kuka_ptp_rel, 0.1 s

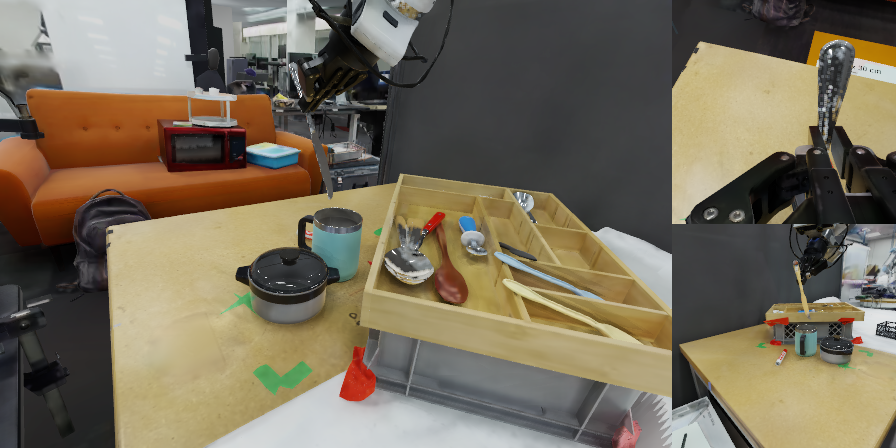R joints -17 23 13 -104 43 110 56, 615 109 298, -6 73 -69, 99 10 2, 13. Camera 273 -358 354, 61 67 -43, 76 -64 7

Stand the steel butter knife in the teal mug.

PTP_REL {A1 -0.19, A2 0.71, A3 0.02, A4 0.56, A5 0.28, A6 -0.24, A7 -0.45}
GRIP(0.1)
